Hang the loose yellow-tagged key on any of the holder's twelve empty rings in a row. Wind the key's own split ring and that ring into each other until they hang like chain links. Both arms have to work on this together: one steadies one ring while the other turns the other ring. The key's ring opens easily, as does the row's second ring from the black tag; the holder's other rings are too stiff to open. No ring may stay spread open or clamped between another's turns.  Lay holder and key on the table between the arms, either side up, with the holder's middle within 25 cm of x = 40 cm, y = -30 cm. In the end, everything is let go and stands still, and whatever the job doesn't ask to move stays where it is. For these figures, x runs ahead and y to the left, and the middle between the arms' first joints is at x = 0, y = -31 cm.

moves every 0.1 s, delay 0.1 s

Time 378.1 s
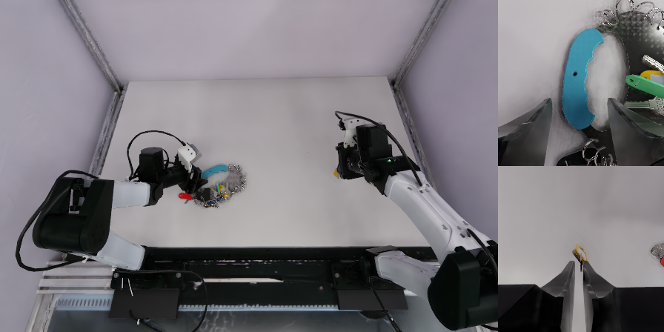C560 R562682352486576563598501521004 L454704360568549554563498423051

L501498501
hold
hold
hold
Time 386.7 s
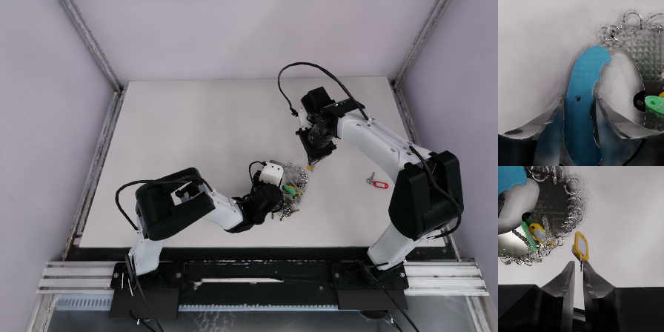C560 R542682358487596526591501541004 L508709355526539588594509468028

R500499494497500499498 L517503500497501492490
R500499495497500499498 L517503500497502492490
R499499496 L517503500497502492490
R499499497 L517503500497502492490
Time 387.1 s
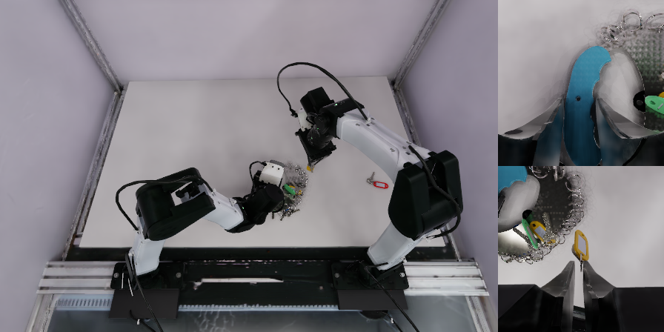C560 R542682357488596525591501541004 L509709355525540588595509469028

R499500497 L517503500497502492490
R500501498 L517503500497502492490
L517503500497502492490
L517503500497502492490
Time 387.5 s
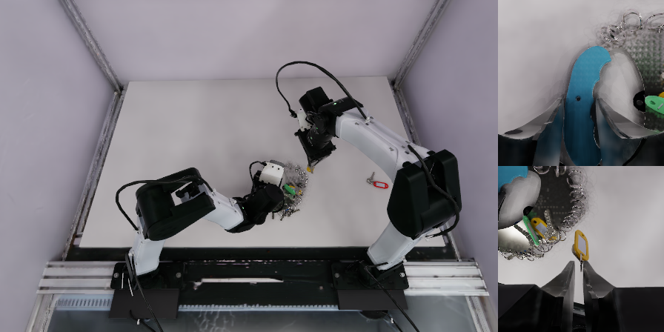C560 R542682357488597523591501541004 L509709355525540588595509469028

L517503500497502492490
L517503500497502492490
R495502500499501499498 L515504500498502493490
R490504499 L512504500498501495490
R485507498497502498498 L510505500498501496490
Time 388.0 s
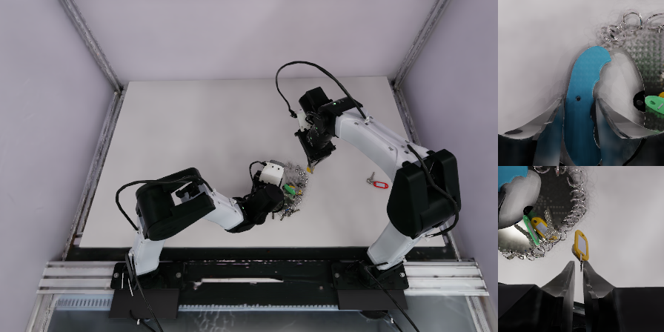C560 R541682356489597523591501541004 L509709355525540588595509469028

R484508497496502498498 L507506500498501497490
R487508499496503497498 L506506499498501497490
R489508499496504497498 L504507499498501498490
R493508500495504496498 L501508499498501499490
